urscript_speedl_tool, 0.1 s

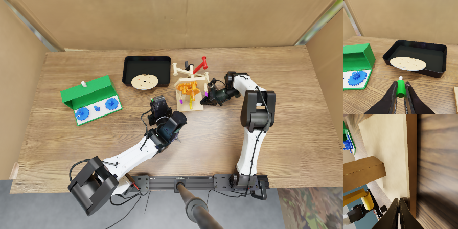R 152 869 367, -81 57 -14, 58 81 -4, 0. L -88 708 300, -40 25 88, 92 12 38, 9. Camera 893, -1 94 33, 100 1 0

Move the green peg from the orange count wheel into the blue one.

speedl(in_tool([0.000, -0.008, -0.023, 0.07, 0.01, -0.04]), a=5) # right
rq_move(255) # right
speedl(in_tool([0.008, -0.062, 0.035, 0.16, -0.08, -0.16]), a=5) # left
rq_move(247) # left
